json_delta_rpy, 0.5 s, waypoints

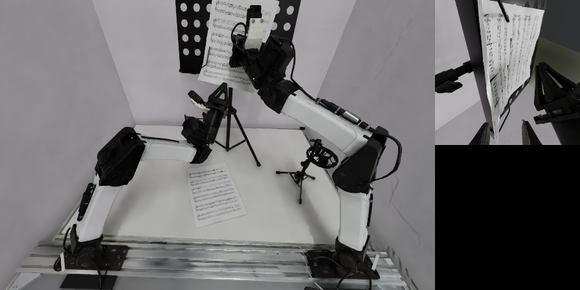R 452 -46 563, 86 35 37, -38 93 0, 9. L 408 -11 419, 67 -30 68, -69 7 72, 32. Camera -178 1 665, 76 1 -65, 3 -100 1

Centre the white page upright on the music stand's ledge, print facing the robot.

{"right": {"position": {"x": 0.8, "y": 0.8, "z": -2.5}, "rotation": {"roll": -0.3, "pitch": 0.3, "yaw": 0.0}}, "left": {"position": {"x": 17.1, "y": -4.8, "z": 0.0}, "rotation": {"roll": 1.9, "pitch": 1.1, "yaw": 0.2}, "grip": 0.15}}
